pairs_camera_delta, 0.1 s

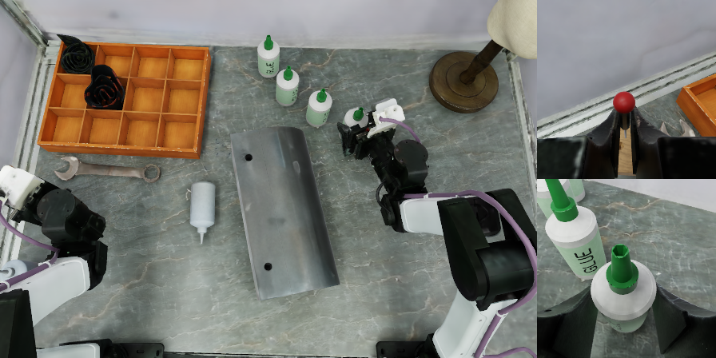R 186 -126 882, -38 -82 43, 92 -37 11, 50. L -472 23 768, -89 -41 21, 45 -85 26, 9. Camera 866, 0 -29 -96

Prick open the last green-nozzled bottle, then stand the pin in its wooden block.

R: grip=-42 | L: position x=-3 y=+13 z=+8 rotation rx=-1.5 ry=-0.2 rz=-1.0 grip=-9
